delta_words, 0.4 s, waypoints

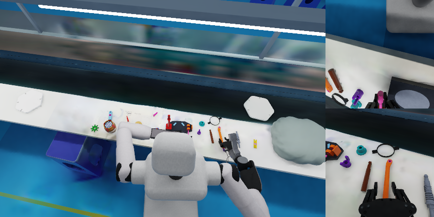R 413 1239 400, -16 60 78, 98 2 19, 36. L 164 1265 420, 35 89 29, -93 36 3, 14. Camera 1297, -2 88 47, 100 2 0

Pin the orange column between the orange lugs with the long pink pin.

R right 6 down 18 near 8 tipnear 2 cw 7 tipright 1 close 2 L right 0 tipaway 0 close 14
